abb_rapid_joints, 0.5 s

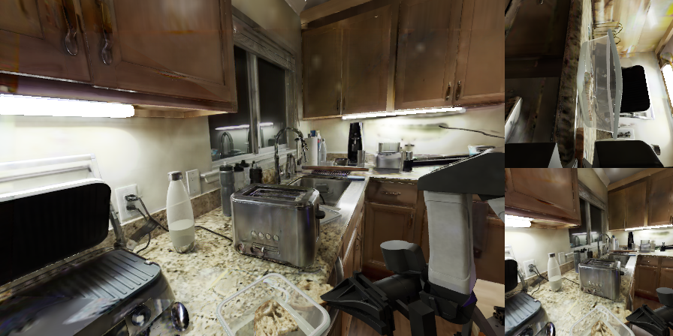R joints -20 120 23 78 -65 -102, 386 2 14, 69 71 -14, 15 4 99, 5. Camera 282 419 393, 56 -81 -18, -83 -56 -6
MoveAbsJ [-20.3,120.0,23.3,78.1,-64.7,-102.3], vmax, fine, tool0;
g_MoveTo 5.0;

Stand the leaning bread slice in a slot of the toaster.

MoveAbsJ [-18.7,104.7,22.4,65.0,-57.4,-88.9], vmax, fine, tool0;
g_MoveTo 4.3;
